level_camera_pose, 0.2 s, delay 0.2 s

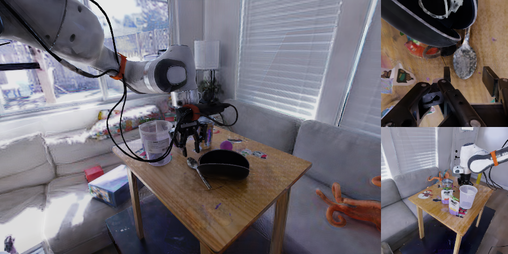R -5 348 604, 9 99 -9, -89 4 -46, 47. Camera 400, -1 39 92, 100 2 0
R499587401509599491411504454047

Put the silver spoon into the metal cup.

R499594400509599491411504454047
